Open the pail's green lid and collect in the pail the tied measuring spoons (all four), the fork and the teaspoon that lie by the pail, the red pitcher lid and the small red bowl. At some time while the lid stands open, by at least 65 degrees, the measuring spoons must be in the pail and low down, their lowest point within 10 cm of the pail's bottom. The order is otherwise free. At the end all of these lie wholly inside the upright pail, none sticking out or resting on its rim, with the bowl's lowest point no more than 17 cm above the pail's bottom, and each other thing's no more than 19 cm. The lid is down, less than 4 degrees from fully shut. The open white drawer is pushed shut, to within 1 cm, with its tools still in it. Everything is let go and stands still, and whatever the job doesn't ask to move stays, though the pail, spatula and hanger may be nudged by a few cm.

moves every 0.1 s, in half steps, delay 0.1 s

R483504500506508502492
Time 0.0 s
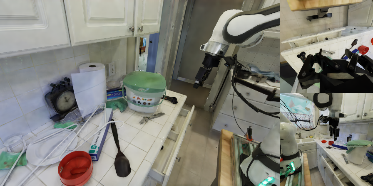C530 R576574401481597488437479425088e663477320

R467506502511514505492
R440512503520526509481
R422516501527534511488
R413520499531540511478
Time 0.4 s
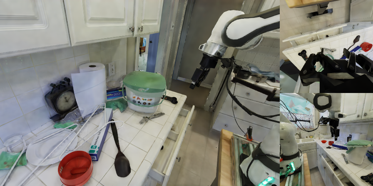C530 R571575402478598496432482429073e662477319

R411522500531542511487
R413524507532544510477
R417526516532544510487
R417528523534544506479
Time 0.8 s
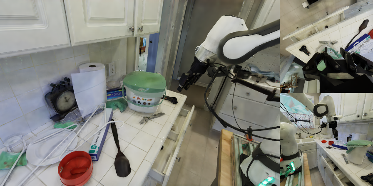C530 R556577401473595517420488441051e656475317

R416530528534544506486
R413530528534542506480
R409530530534542506486
R432520526523530506493
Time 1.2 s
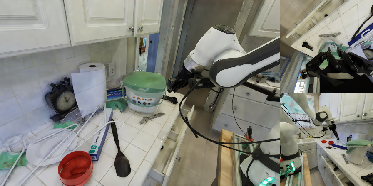C530 R543581403477589540409495458028e641474314

R428518531523530506492
R423514535525532505492
R435508531521526505495
R451504522514518505500
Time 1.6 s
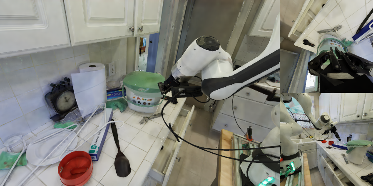C530 R533585405483582555404498473016e624475311

R449504526517522504493
R460502524513518502493
R449506528520524499494
R458502527518522498500
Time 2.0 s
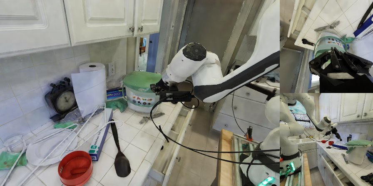C530 R526588407486578560402497481009e613477311

R453502531523524499494
R455500530524522497494
R459498532524522497494
R464498531524520497500
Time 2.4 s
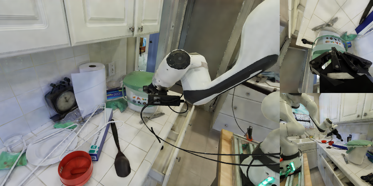C530 R519590408492574566400498491003e604481310

R473496530522518496500
R478496526519516496500
R480496523517514497500
R481496521514514497490
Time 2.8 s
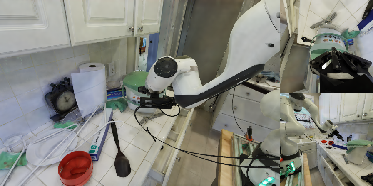C530 R515591410497570572400499497003e598485307

R479496520514514497497
R479498520513514499498
R483498518511512498500
R489496517510510500500
